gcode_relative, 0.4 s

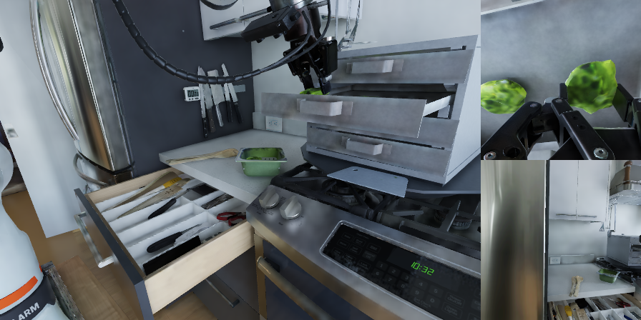R 586 -225 293, 33 -13 -94, 36 93 0, 50. Camera 60 -500 339, 66 67 -33, 69 -72 -7

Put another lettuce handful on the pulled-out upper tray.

G91 G1 X2.0 Y-4.7 Z-7.4 A0.0 B0.0 C0.0 S49.9
